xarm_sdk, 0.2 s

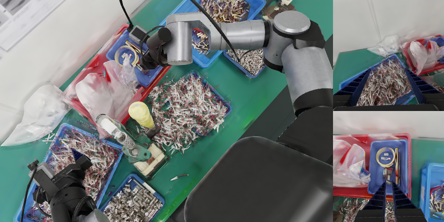R 491 -215 104, 44 12 -89, 13 -99 -7, 17. L 431 220 216, 78 -12 -61, -17 -99 -2, 103. Camera 197 8 1007, 13 -14 -98, -74 -67 0
right.set_servo_cartesian([491.0, -215.2, 104.3, -175.5, -27.1, 5.7])
right.set_gripper_position(143)
left.set_servo_cartesian([430.7, 220.0, 215.7, -177.7, -52.5, -11.5])
left.set_gripper_position(850)

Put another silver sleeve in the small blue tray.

right.set_servo_cartesian([512.6, -214.3, 82.9, -174.9, -27.6, 2.3])
right.set_gripper_position(0)
